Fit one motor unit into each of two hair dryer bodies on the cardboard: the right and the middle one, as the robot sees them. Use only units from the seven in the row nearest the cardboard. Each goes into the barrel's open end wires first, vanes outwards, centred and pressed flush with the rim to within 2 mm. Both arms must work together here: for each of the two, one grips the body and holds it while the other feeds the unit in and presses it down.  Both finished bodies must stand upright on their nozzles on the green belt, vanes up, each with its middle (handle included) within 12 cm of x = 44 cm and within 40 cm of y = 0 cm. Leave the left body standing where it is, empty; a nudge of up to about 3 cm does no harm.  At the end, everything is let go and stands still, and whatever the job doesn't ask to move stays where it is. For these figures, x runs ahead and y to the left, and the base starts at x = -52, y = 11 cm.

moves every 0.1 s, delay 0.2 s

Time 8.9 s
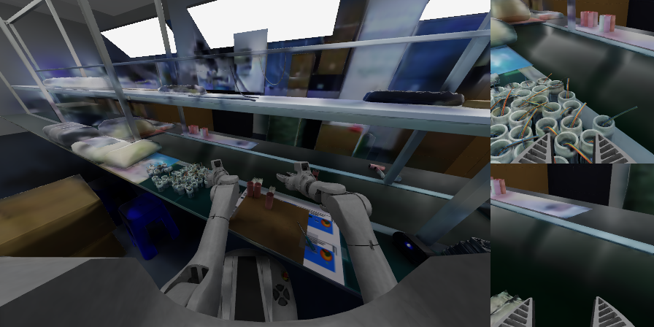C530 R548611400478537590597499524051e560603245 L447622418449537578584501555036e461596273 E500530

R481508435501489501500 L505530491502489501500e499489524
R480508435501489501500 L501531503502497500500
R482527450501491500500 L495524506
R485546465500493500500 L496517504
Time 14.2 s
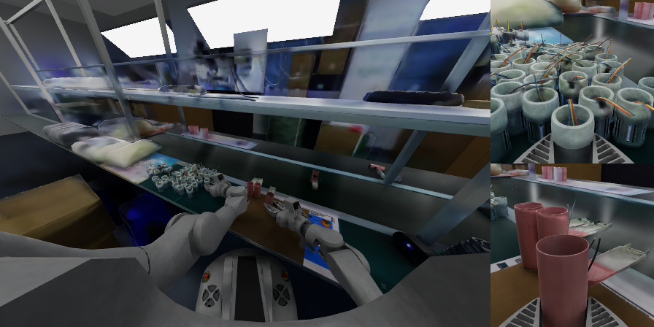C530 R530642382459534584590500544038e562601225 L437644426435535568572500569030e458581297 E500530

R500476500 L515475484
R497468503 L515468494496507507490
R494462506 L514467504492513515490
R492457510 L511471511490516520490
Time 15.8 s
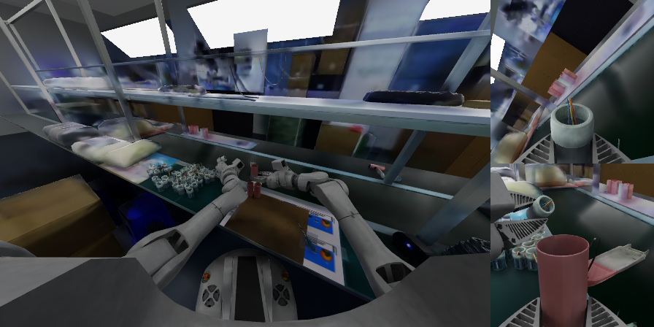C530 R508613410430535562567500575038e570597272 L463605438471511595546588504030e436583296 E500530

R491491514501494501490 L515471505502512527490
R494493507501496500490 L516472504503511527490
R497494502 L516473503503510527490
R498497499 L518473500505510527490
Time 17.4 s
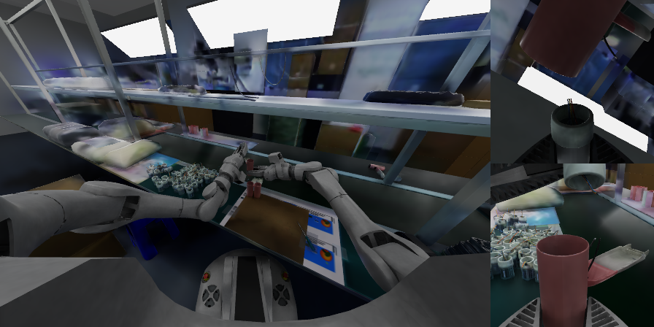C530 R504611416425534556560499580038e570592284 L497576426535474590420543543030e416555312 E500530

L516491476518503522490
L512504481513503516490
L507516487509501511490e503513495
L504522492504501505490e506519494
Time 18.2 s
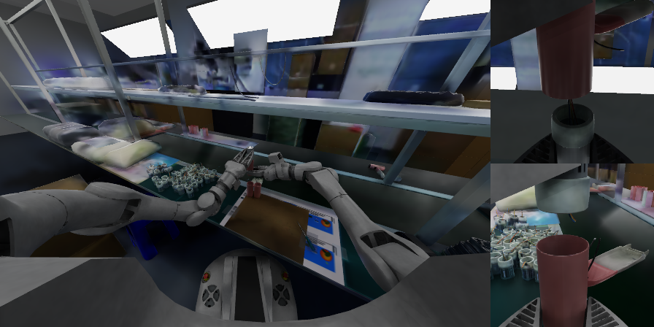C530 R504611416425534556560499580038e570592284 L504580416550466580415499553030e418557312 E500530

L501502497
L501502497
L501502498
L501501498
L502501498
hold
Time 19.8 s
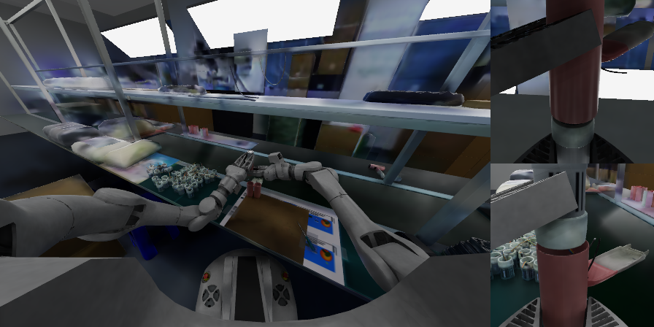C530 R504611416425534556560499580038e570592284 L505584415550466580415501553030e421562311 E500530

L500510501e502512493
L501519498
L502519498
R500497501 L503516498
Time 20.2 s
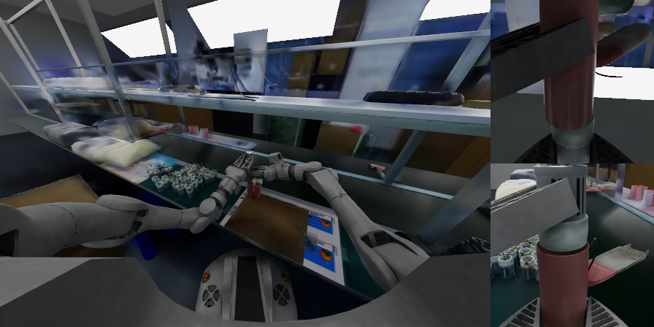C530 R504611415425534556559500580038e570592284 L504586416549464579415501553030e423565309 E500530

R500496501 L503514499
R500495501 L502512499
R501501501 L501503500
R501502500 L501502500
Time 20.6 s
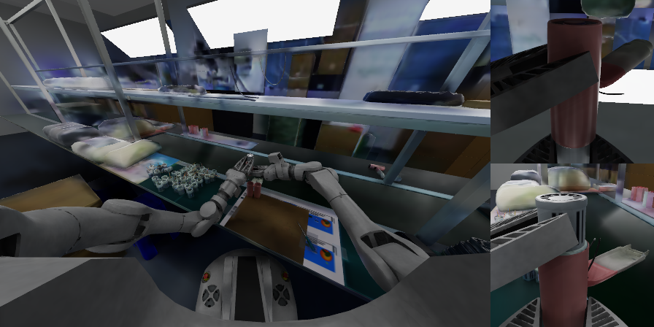C530 R504610415424534556559499581038e570592284 L505589415550465579415501553030e424567308 E500530

L501502501
L500502501
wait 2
L500501500500500501517
L500501500500500501517
L500501500500499501516
L500498500
L501498500
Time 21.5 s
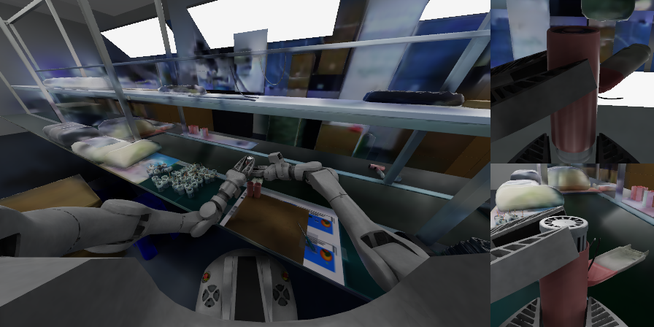C530 R504611415424534556559499580038e570592284 L505591415550466580415500553044e424567308 E500530

hold
hold
L500490500494500504500
L500482500487500508500
L495478503483500512500
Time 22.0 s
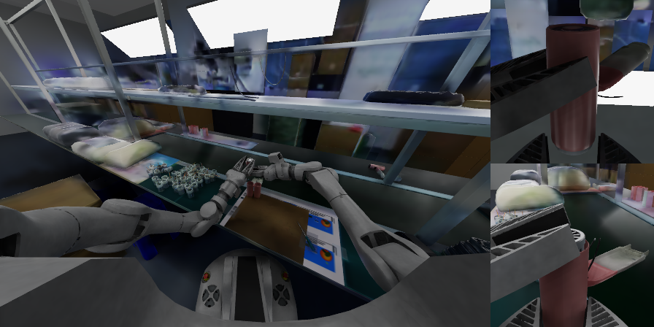C530 R504611415424534556559499580038e570592284 L505591415550470581415501553045e419561309 E500530

L490481506482499513500
L481489510487499510500
L476493512491499507500
L482503509495499504500
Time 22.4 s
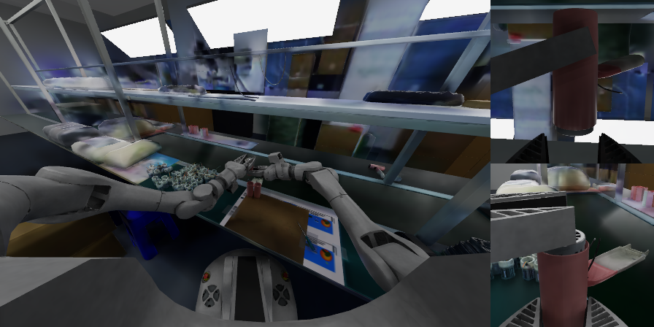C530 R504611416424534556559499580038e570592284 L503586416553498585415500553045e403543309 E500530

L491506505
L497513502
L499514500
L501514498
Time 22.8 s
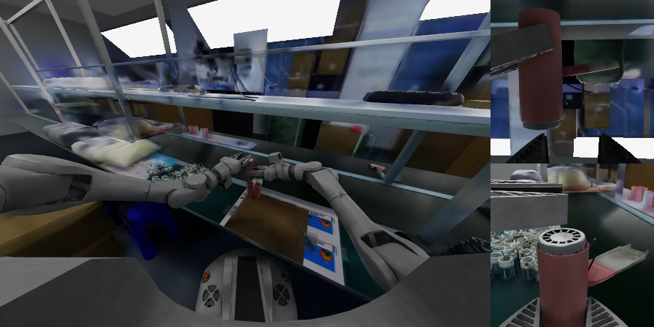C530 R504611416424534556559499580038e570592284 L498588419552503585415499552045e399537308 E500530

L501514498
L501512498
L501508498
L501506498
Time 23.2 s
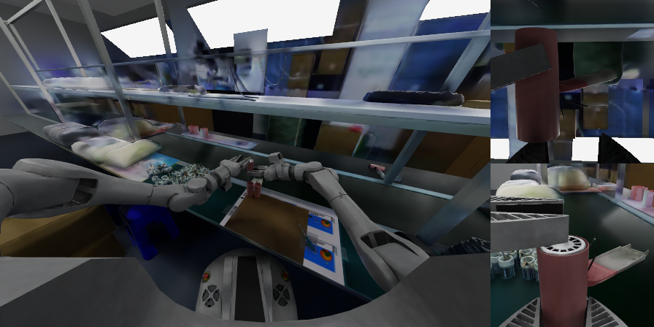C530 R504611415424534556559499580038e570592284 L498591419552502586414500552045e400539308 E500530

L501506498
L501506498
L501506498
L501506498
L501506498
L499492497
L498479497500499500500
R511500506500505501490 L496480499495498492500
R522502511500510501490 L496488500489497483500
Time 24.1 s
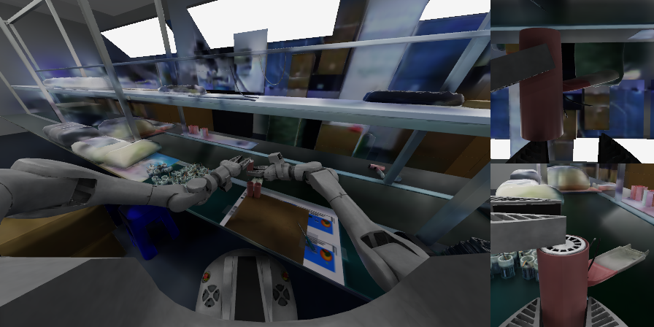C530 R504611415425534556559499580038e570592283 L498589418552503585415500552045e399539308 E500530

R539508516499518500490 L499499502485496478500
R549511519498523500490 L502507505483495476500
R554513520498524500490 L498510509484493475500
R553514520498524500490 L493510511486491475500
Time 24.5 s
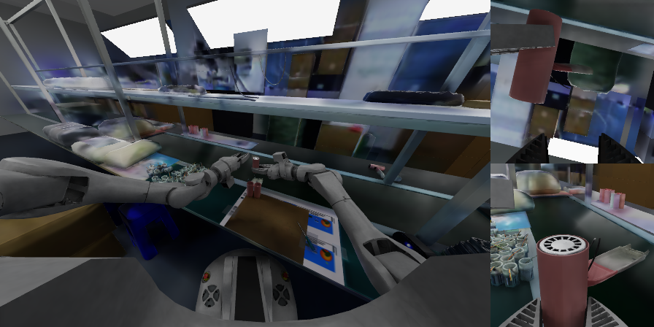C530 R518610423439532572576499565038e568595279 L497587420548506588416533543045e398539307 E500530

R550521520498523500490 L486512512486489475500
R546528519498521500490 L481513514486487476500
R531545514499513500490 L480513513488486476500
R518556510499507500490 L481512511489487475500
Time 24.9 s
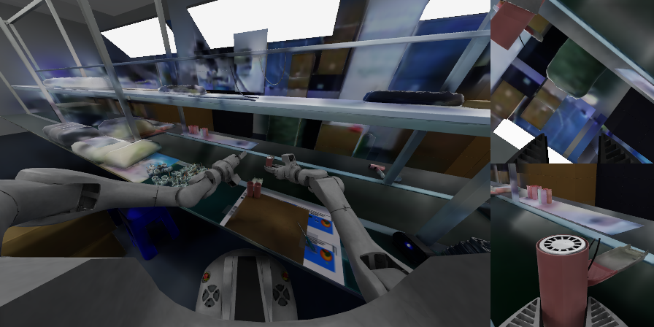C530 R539616433465533588593500537037e562597275 L491590426536509593429567521045e401545307 E500530

R510556505499503500490 L480515510490486474500
R504547503 L478515509490486474500
R501532502 L479518506491486474500
R501523501 L478518505492485475500
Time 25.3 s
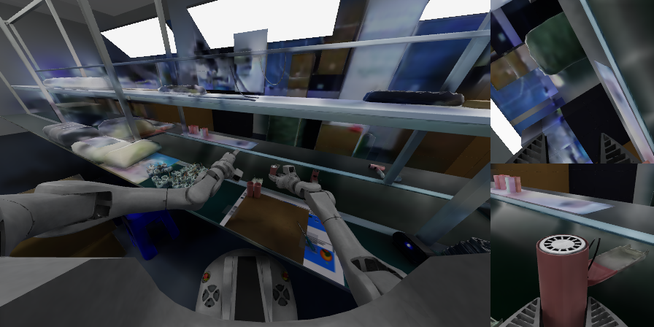C530 R544635436470533590595500531037e559597275 L482592432521511597457590499045e404553306 E500530

R500515501 L479521503493485475500
R500512501 L479520502494485474500e515536486
R499506500 L482521500495487477500
R500503500 L487524497495490481500
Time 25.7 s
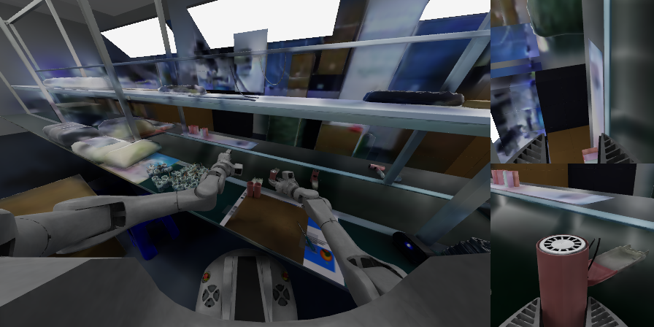C530 R544642436470533590595501531037e558597276 L473594435505513599494599487045e408562303 E500530

R499502499 L491519497496493487500
R499502499 L493513498497494491500
R499503499 L496509499498497495500
R500503499 L499506499
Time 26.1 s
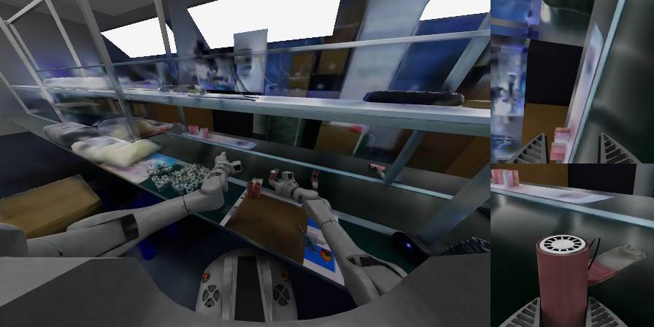C530 R544642436470533590595501531037e558597276 L469600435497517598515597484045e412570300 E500530

R500502499 L499505499
L499504499
L499503499
L500502499
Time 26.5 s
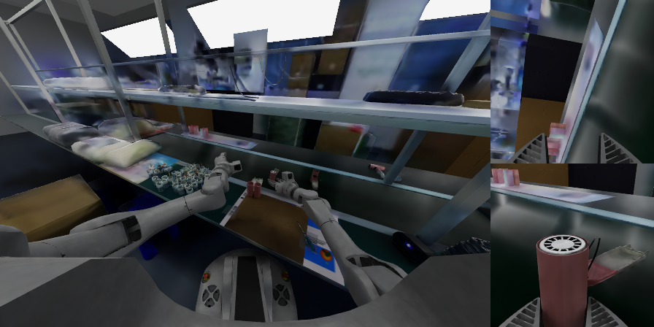C530 R544642436470533590595500531037e558597276 L468601435496518598517597483045e413572299 E500530

hold
R500503500
R500505500
R500506500
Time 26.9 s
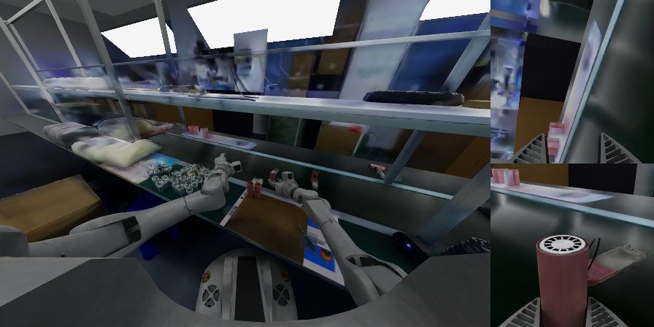C530 R544643436470534589595500531037e558597277 L468601435496518598517597483045e413572299 E500530

R500504501
R500505501
R500507500
R500500500
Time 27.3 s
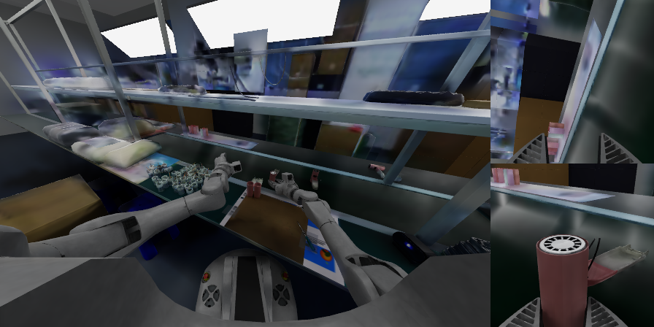C530 R544644436470533590595500532037e558597277 L468601435496518598517597483045e413572299 E500530

R500500500500500500490
hold
hold
hold
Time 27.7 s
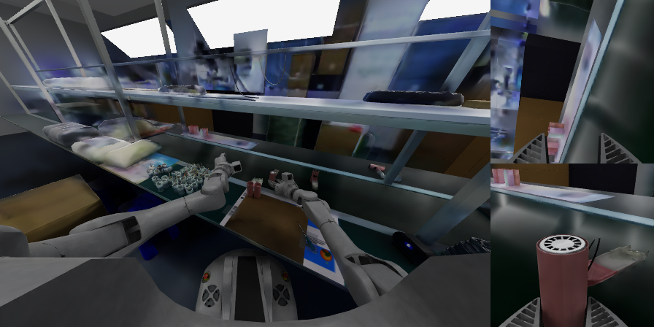C530 R544644437470532590595500532037e558596277 L468601435496518598517597483045e413572299 E500530

hold
R500501500500500500516 L496502500500497495492
R500501500500500500516 L491504500500493490492
R501500496500500500515 L487512499500489483495
R502497493 L484517498500487477500
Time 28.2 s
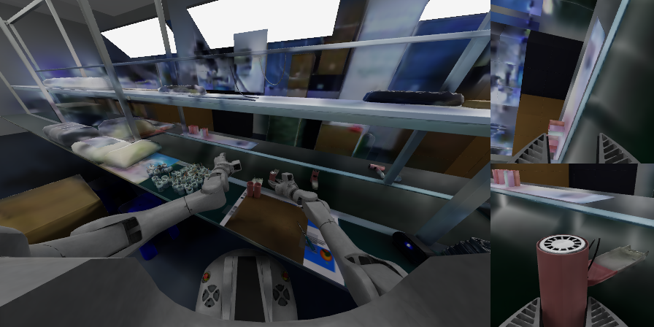C530 R544644437470533590595500532047e558597276 L466600435493518598525596485037e415575297 E500530

R506495483 L486521495500486475500
R510493475 L489521494500486476500
R509492462499498500500 L491520493501486476500
R506491453499496500500 L490519493502486475500
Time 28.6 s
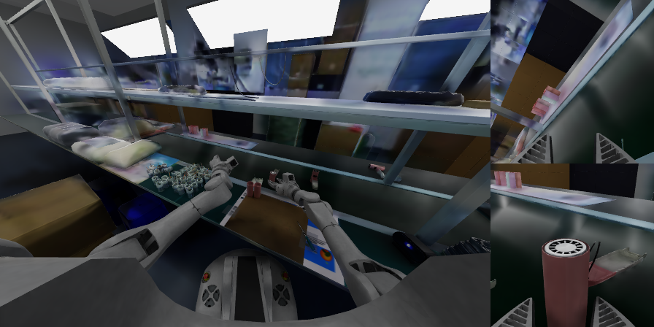C530 R546641432470532590595499532051e560599270 L457605435478520596556582495037e425584291 E500530

R497494449498492500500 L491519492504486475500
R488497448498489500500 L491518492505486476500
R482497451498487500500 L492518490505485477500
R478499453499487500500 L491517490506485477500
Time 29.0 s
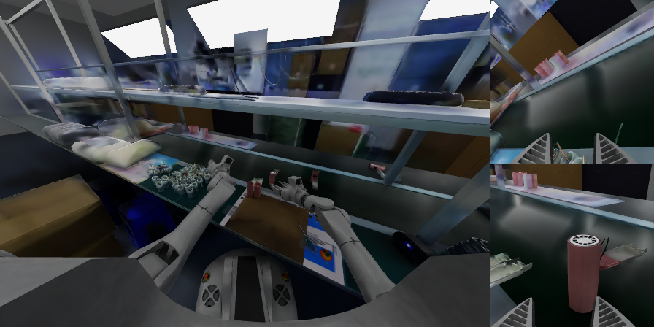C530 R544637413461533586591499542051e566602256 L450610433466524591580559515037e437591285 E500530

R473500457499487500500 L492516490508485477500
R468500461499487500500 L492516489508485477500
R469499469500488500500 L492517487508484478500
R473499474500490500500 L490516486508483479500
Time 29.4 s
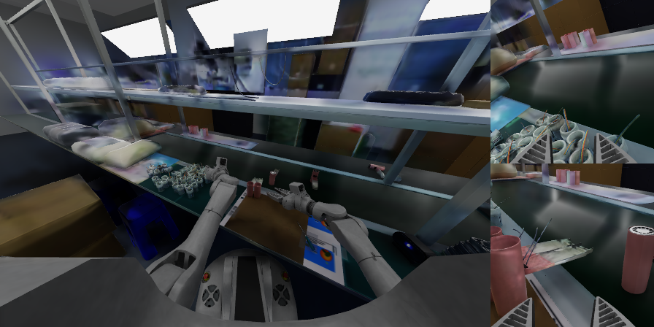C530 R533636396446534577582500558051e571602247 L443616429454528584588529539037e449594280 E500530

R481501489500494500500 L486524479507480483500e518496501
R486502501 L482531472505477486500e515494507
R494501505 L487535482503485492500
R499498504 L497535494502493496500
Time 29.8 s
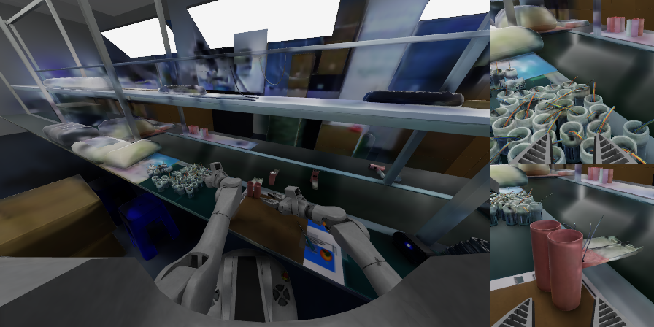C530 R524637390439535571576500566051e573602244 L436626420438534571576504565037e456594279 E500530

R501498503 L500529499
R501499502 L501520502
R501499502 L501508503
R501499502 L500500503
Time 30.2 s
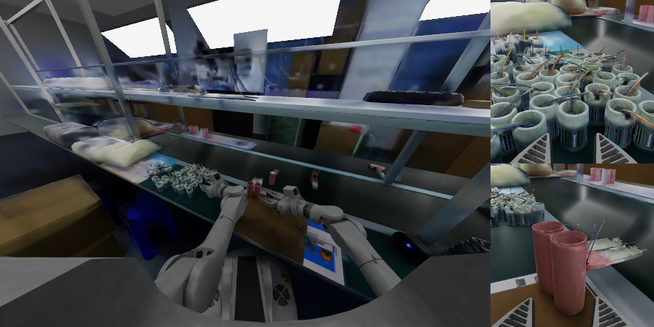C530 R524637391438534571575500566051e573602245 L435639417435535567572500569037e458592281 E500530

L500497503
L500497502
L501497502
L501498502
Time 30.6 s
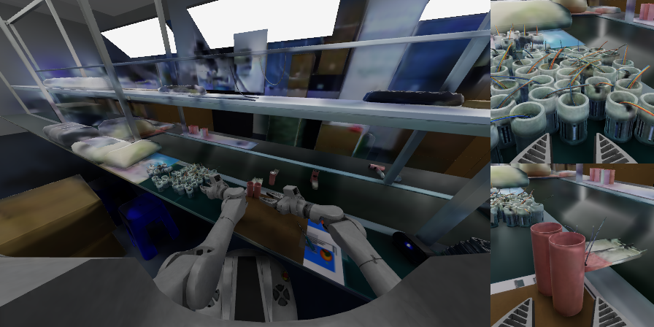C530 R524637391439534571576500565051e573602245 L435640418435535567572500569037e457592282 E500530

L501499502
L500499502
L500499501
hold
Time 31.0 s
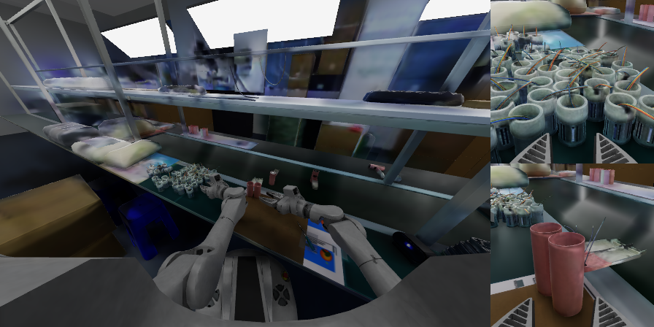C530 R524637391439534571576500565051e572602246 L435639418435535568572500569037e457592283 E500530

hold
R495504506 L494503506
R490507513 L489506512
R486507519 L484507517500501501500
R485506522 L483506519
R487504520 L484505517
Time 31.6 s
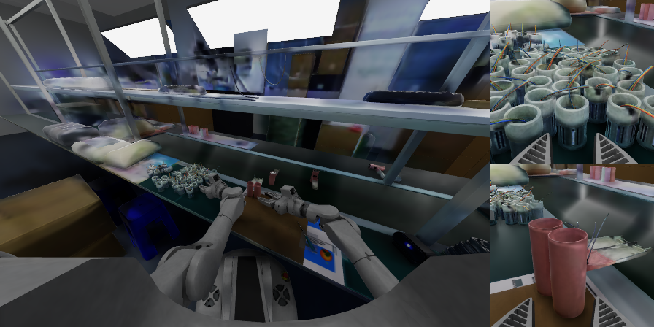C530 R521640395439535571576500565051e570602249 L432642422436535568573500569037e455590287 E500530

R490503517 L487503515
R493502512 L491502510
R495501508501500501500 L493501507
R497499504 L497501504
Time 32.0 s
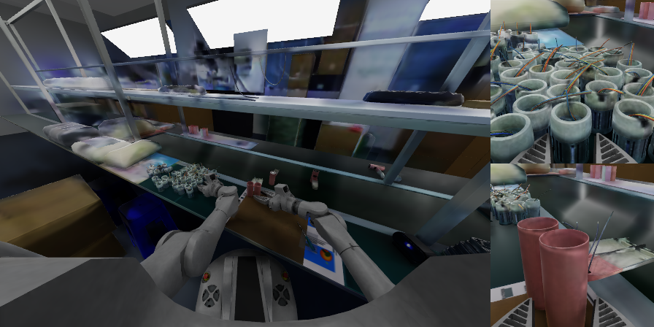C530 R516642401439535571576500565051e567602255 L426644427436534568573500568037e452586293 E500530

L498500501
hold
hold
L500503499
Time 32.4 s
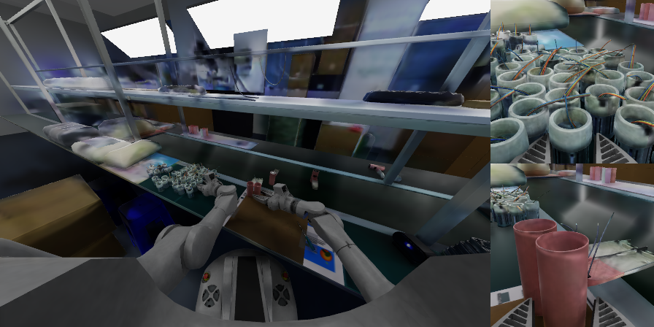C530 R515642402438534571576500565051e567602256 L426643428436534569573500569037e451585295 E500530

L500503499
L500502499
hold
hold
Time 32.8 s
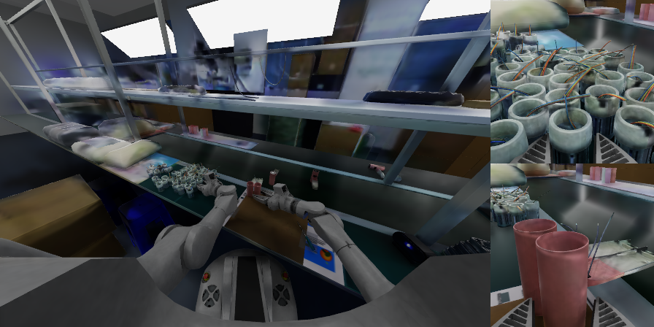C530 R515642402438534571576500565051e567602256 L426644428436534569573500568037e451585295 E500530

R500500500500500500460 L500501500500500500462
R500500500500500500460 L500500500500500500462
R500500500500500500464 L500500500500500500470
R500500500500500500464 L500500500500500500470
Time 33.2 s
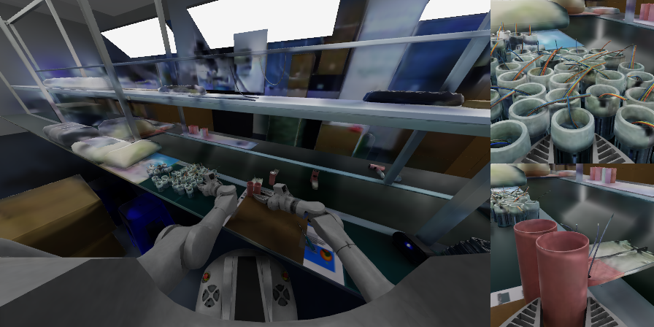C530 R515642402438534571576500565037e567602256 L426644428436534569573500568031e451585295 E500530

R500500500500500500464 L500500500500500500470
R502496500 L504498495
R504493499 L509496491
R507486498 L513485486
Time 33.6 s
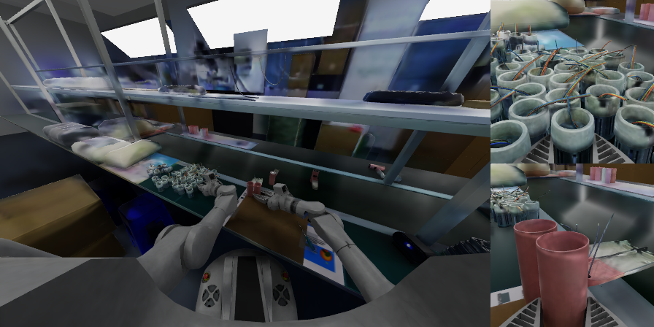C530 R515642402438533571576500565037e567602256 L426643428436534568573500569031e452586293 E500530

R509482497 L514473485
R507472497 L515466494496507508490
R505466498 L516465504492513516490
R503461500 L512469511491515520490
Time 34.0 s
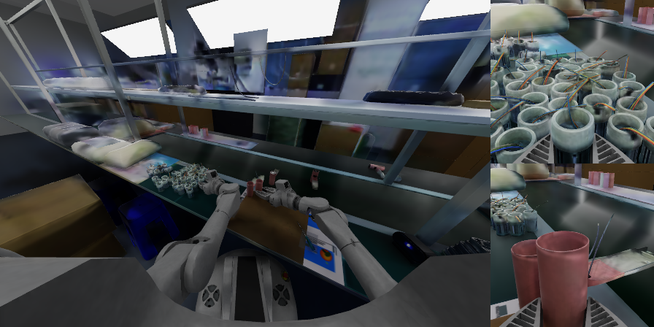C530 R518633402439533572576499565037e569602256 L432634424437533570575504566031e453590286 E500530

R502461501 L511472515491516522490
R495462507500497500490 L511473515491516523490
R489464511500494500490 L511473515491516524490
R480474519500491500490 L512472515492515524490
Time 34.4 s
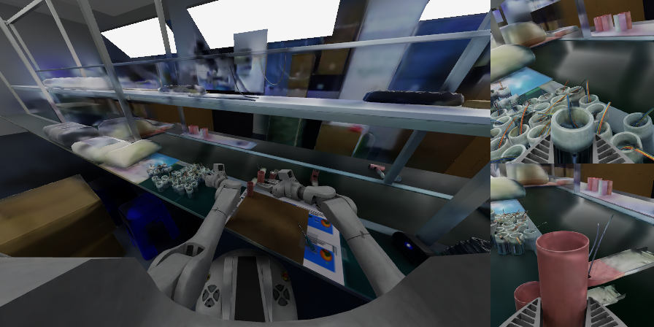C530 R518619403438534571575500566037e571600261 L439623429446526580583535544031e449592285 E500530

R474484524500489500490 L512470515494515525490
R476490524500490501490 L513469514495515525490
R480489522501491501490 L512469513496514526490
R485493516501493500490 L514468512497513527490
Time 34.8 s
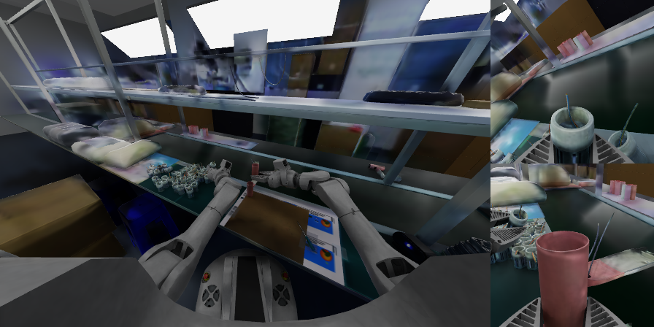C530 R509613411429534562566500576037e572596274 L447614435458519589573566520031e440589289 E500530

R490493512501495500490 L515469511498513527490
R495496506 L515469510499513527490
R498498502 L515468509500512527490
L517468508501512527490
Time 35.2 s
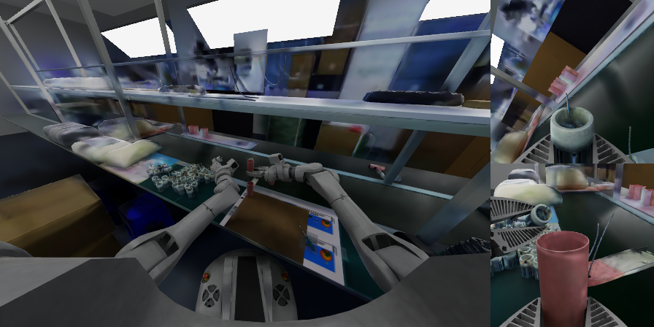C530 R505611416425534557560499580037e571592283 L456605438472511595546589503031e430584294 E500530

L517468507502512527490
L518469505503511527490
L519469504505510527490
L521469502506510527490
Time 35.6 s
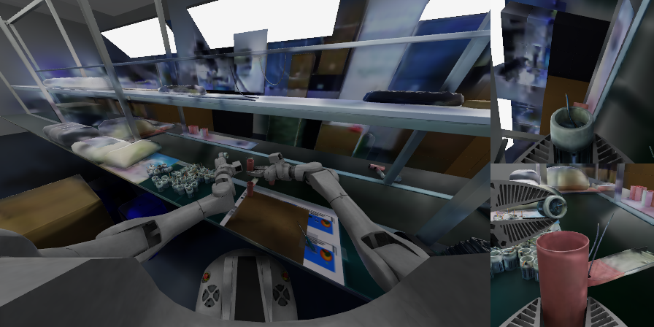C530 R504611415425534556560499580037e571592283 L465597439487503599509600498031e422574301 E500530

L522470501507510527490
L522470499508509527490
L523472497509509527490
L524473494510509527490e493484507
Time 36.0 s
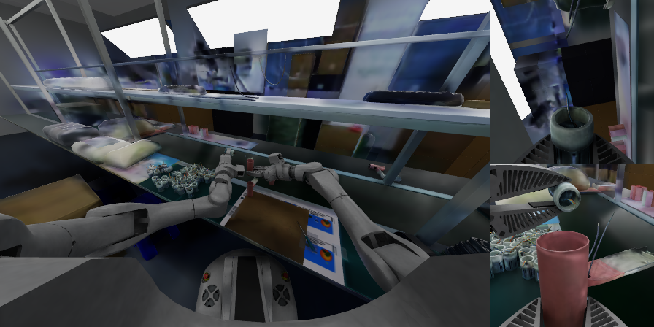C530 R504611415425534556560499580037e571592283 L475590438502494600471596506031e417565307 E500530

L524474493511508527490e493487504
L525485489511507527490
L525485488512507526490
L525482486513507525490
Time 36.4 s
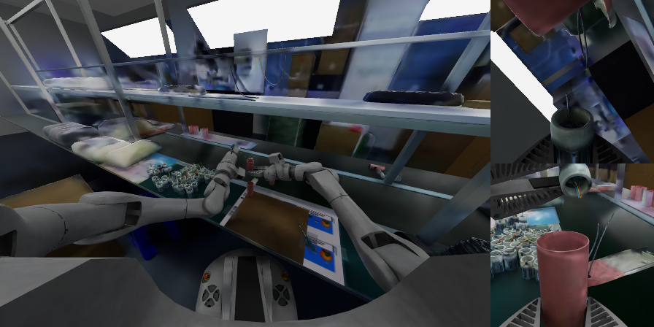C530 R504611415425534556560499580037e571592283 L485582434518484597439576524031e415559310 E500530

L524482485514506525490
L523484483516505525490
L523485481517505525490e498495502
L522487478518504524490e498498500
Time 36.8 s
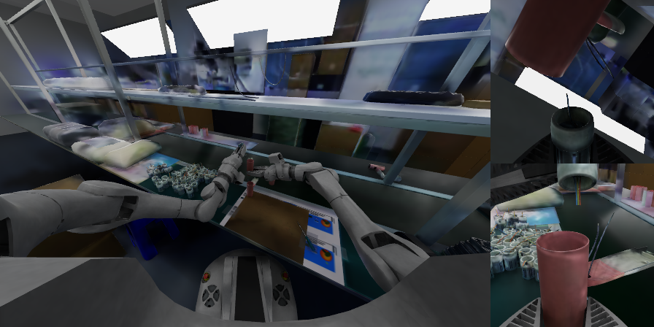C530 R504611415425534556560499580037e571592283 L495577427534475591420544542031e415555312 E500530

L519493476518503523490
L515506482514502517490
L510514489510501512490
L507522493505501506490
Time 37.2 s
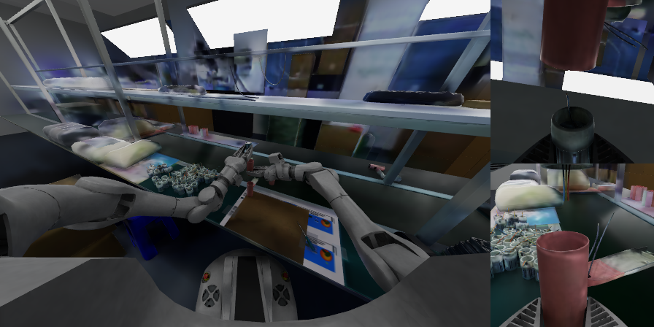C530 R504611415425534556560499580037e571592283 L503573418547466582415507552031e416554312 E500530

L504523496
L504514497
L502506498
L502501499
